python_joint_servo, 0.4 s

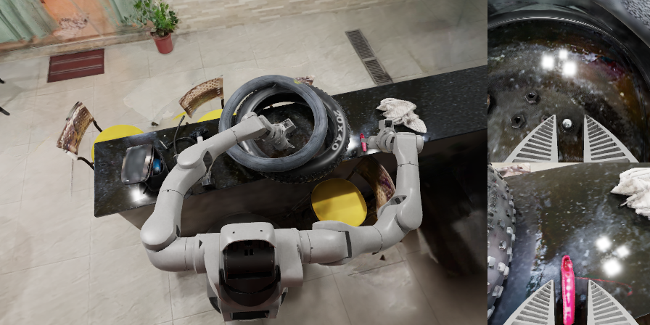R joints -55 -69 -1 -74 52 -63 18, 565 -634 48, 55 -6 -83, -11 -99 0, 40. L joints -1 -1 80 -60 -60 55 -9, 571 -250 36, 23 -51 -83, -91 -42 1, 33. Camera -130 14 1231, 46 -2 -89, -6 -100 -1
right.servo_j([-0.964, -1.202, -0.022, -1.294, 0.900, -1.096, 0.308])
right.gripper.move(0.040)
left.servo_j([-0.011, -0.025, 1.388, -1.049, -1.053, 0.968, -0.160])
left.gripper.move(0.033)

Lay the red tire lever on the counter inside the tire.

right.servo_j([-0.953, -1.194, -0.047, -1.271, 0.881, -1.062, 0.327])
right.gripper.move(0.042)
left.servo_j([-0.020, -0.007, 1.374, -1.083, -1.067, 0.991, -0.145])
left.gripper.move(0.034)
